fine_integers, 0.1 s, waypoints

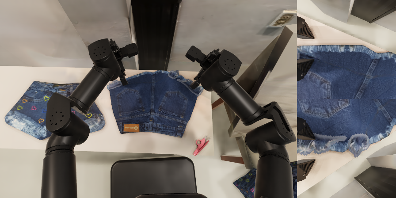R 531 -219 19, -3 18 -98, 80 -58 -13, 43. L 565 139 17, -11 -11 -99, -95 -29 14, 43. Camera 215 27 913, 26 -1 -97, -4 -100 0
53080,-21866,1939,-26468,-13320,-863,4253,56505,13872,1688,24054,-17656,-392,4315

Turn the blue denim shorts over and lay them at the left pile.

53070,-21805,1950,-26420,-13330,-858,0,56511,13913,1687,24112,-17683,-449,0
